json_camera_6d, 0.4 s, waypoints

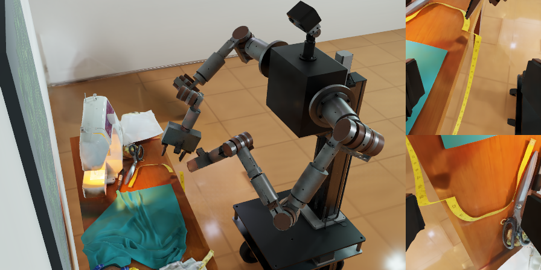R -130 85 1953, -40 75 53, -91 -31 -26, 72. L -18 117 1841, -39 24 89, 84 -31 45, 72. Base. Camera 1297, 0 -83 -56
{"right": {"position": [-0.130, 0.085, 1.953], "rotation": [0.027, 0.585, -0.811, -0.914, -0.313, -0.257], "gripper": 0.072}, "left": {"position": [-0.018, 0.117, 1.841], "rotation": [-0.388, -0.918, 0.081, 0.836, -0.314, 0.449], "gripper": 0.072}, "base": [0.000, 0.000, 0.000]}

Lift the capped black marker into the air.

{"right": {"position": [-0.131, 0.085, 1.953], "rotation": [0.027, 0.585, -0.811, -0.914, -0.313, -0.256], "gripper": 0.072}, "left": {"position": [-0.019, 0.117, 1.841], "rotation": [-0.389, -0.918, 0.081, 0.836, -0.314, 0.450], "gripper": 0.072}, "base": [0.020, 0.002, 0.000]}
